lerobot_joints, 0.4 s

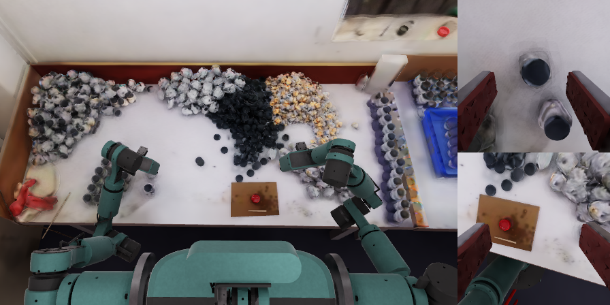R joints 148 -99 50 107 44 -132 -119, 370 -175 235, 21 21 -96, 22 -96 -16, 57. L joints -103 -94 116 -122 -1 122 -7, 420 329 93, 21 -8 -97, -34 -94 0, 46. Camera 9 14 1166, 40 2 -92, 1 -100 -1
{"right_j1.pos": 147.6, "right_j2.pos": -99.1, "right_j3.pos": 50.1, "right_j4.pos": 107.4, "right_j5.pos": 43.8, "right_j6.pos": -131.6, "right_j7.pos": -119.4, "right_grip.pos": 67, "left_j1.pos": -103.1, "left_j2.pos": -94.4, "left_j3.pos": 116.4, "left_j4.pos": -121.5, "left_j5.pos": -0.6, "left_j6.pos": 122.5, "left_j7.pos": -7.0, "left_grip.pos": 53}

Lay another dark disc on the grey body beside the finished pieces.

{"done": true}
